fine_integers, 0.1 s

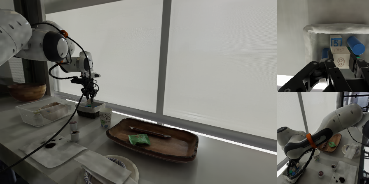R 706 357 128, 5 -2 -100, -12 99 -2, 30. Camera 0 -457 445, 84 48 -23, 50 -86 4
70573,35716,12844,-1917,30846,-338,3023

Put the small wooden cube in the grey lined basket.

71094,35815,11761,-1976,30914,-2,34
